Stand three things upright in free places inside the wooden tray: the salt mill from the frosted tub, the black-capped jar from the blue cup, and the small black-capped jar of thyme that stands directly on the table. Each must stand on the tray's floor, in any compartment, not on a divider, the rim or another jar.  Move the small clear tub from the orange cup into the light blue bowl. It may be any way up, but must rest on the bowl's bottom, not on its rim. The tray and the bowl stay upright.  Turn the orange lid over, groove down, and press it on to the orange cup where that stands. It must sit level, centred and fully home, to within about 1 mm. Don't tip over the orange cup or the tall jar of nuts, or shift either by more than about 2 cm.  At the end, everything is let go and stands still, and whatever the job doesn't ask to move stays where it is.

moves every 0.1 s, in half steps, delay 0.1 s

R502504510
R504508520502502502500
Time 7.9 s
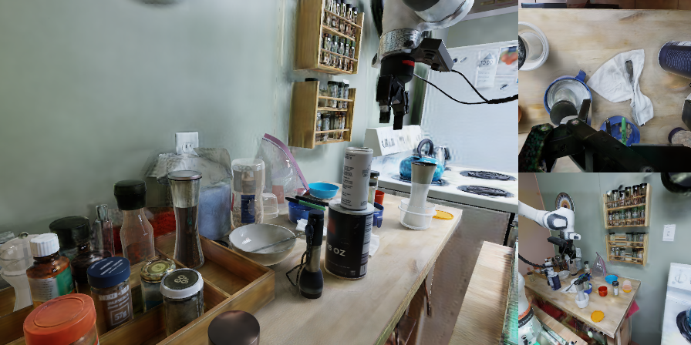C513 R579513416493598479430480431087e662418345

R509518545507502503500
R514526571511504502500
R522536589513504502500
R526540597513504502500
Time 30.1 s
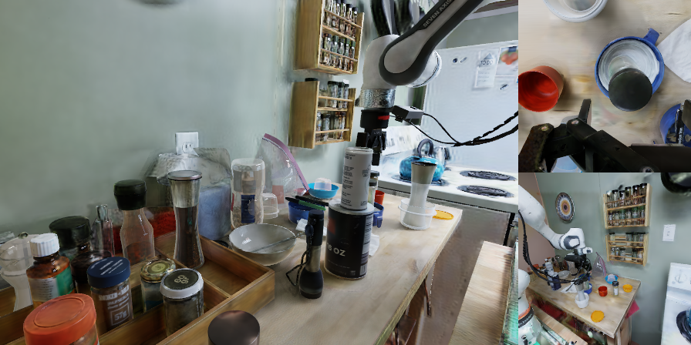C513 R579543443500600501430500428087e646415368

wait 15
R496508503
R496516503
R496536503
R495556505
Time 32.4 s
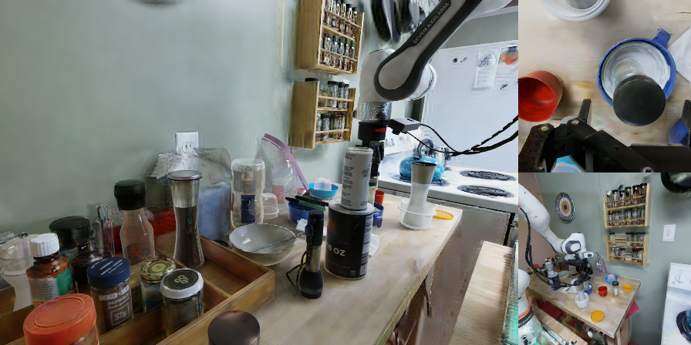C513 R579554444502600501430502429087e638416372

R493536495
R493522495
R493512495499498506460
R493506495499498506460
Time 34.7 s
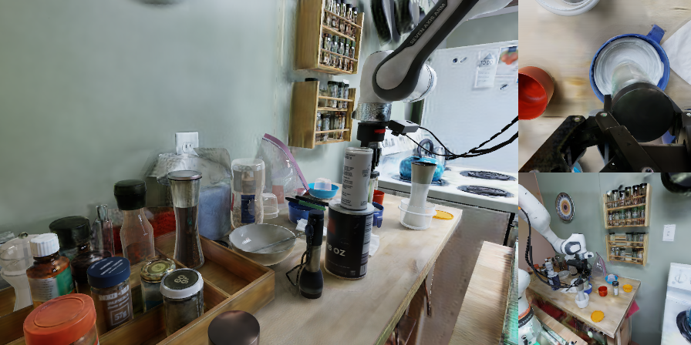C513 R577551443498600500431498427050e639415372

R513468503501504494490
R513476505501504494490
R513478505501504494490
R513478505501504494490
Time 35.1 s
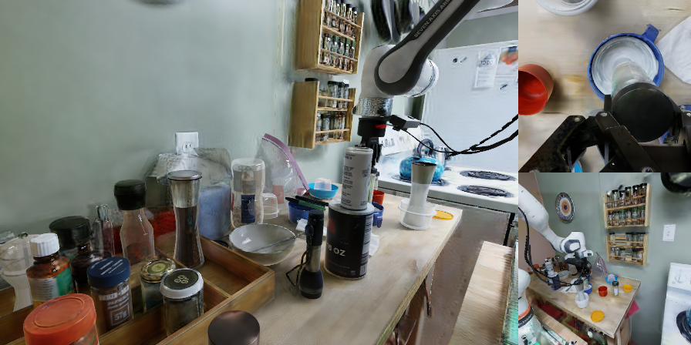C513 R577549443498600499431498427050e642415370

R509478506501502494490
R505482505
R500490502
hold
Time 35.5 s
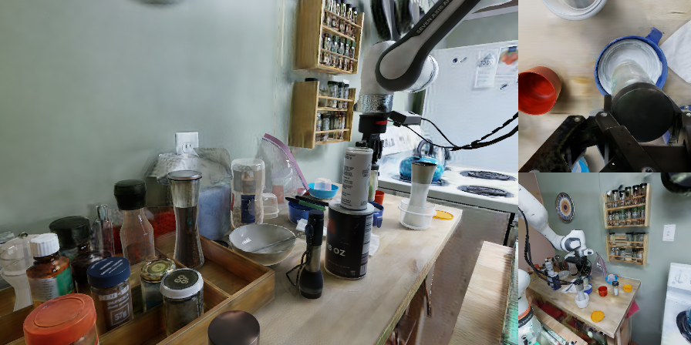C513 R579546443500600500431500428050e643415369

hold
R500504498
R500504500
R500504500
R502504500
R502504500
R500504500
R500504500
R500504500
R500504500
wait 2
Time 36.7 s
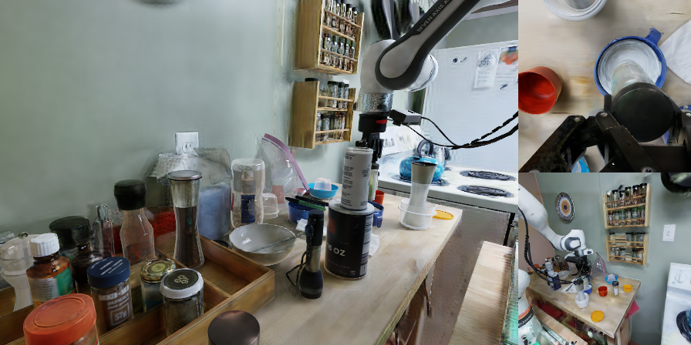C513 R579546443501600500431500428050e643415369

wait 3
R493494495
R485490489
R469478469
R456466454
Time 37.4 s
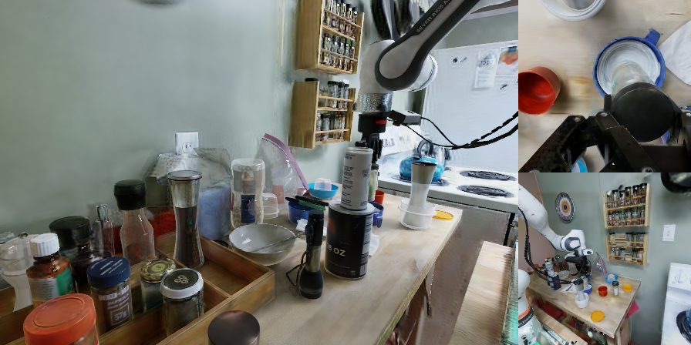C513 R577546442501600500431501428050e643415369

R445454440
R439444433
R439440431
R439440431
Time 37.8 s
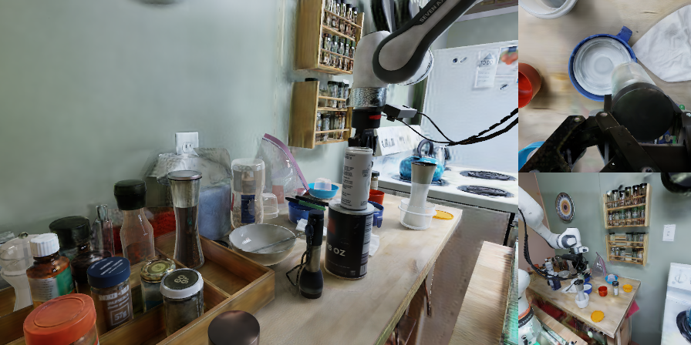C513 R569541434501600500431501427050e645415366

R441440430
R441442430
R454454444
R454454442
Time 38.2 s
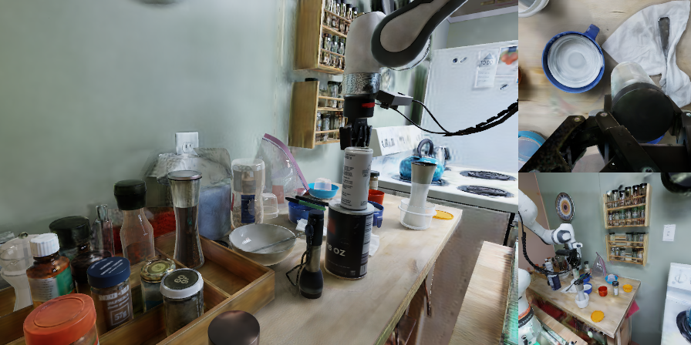C513 R560534425501600502432502427050e647415364

R451452439496504503490
R443448430495504503490
R451454439495502503490
R448454437495502503490
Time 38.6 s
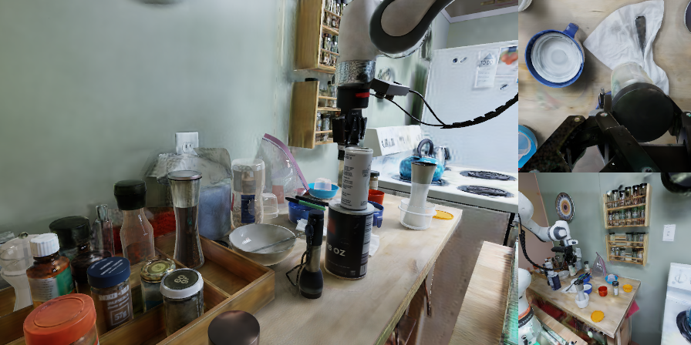C513 R553529417501600502431503427050e647415362

R448452435494502501490
R441448428494502501490
R451456439494502501490
R446460435494502501490
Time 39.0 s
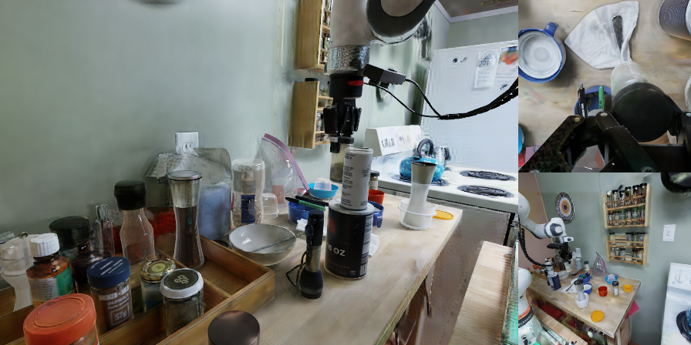C513 R546523409501600503431503427050e647414361

R444464434494504501490
R436464427494504501490
R449474441494502499490
R445482438494502499490
